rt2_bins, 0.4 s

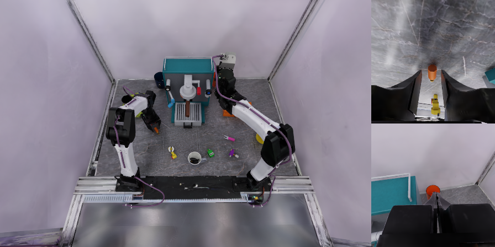R 489 -151 348, 98 -19 2, -19 -98 2, 0. L 331 228 20, 0 0 -100, 52 -86 0, 35. Camera -171 29 951, 50 1 -87, 0 -100 -1

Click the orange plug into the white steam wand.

0 128 128 128 128 128 128 255 128 128 128 128 128 128 145
